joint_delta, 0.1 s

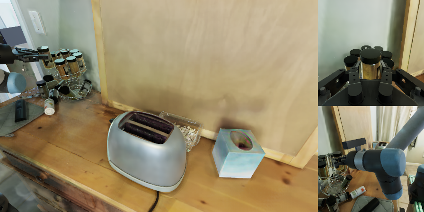R joints -150 -80 129 -210 -136 15, 478 225 257, 93 -30 -22, -31 -95 -3, 40. Camera 35 -561 526, 75 34 -57, 44 -90 5

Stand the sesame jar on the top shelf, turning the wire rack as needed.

R501530485458495481460
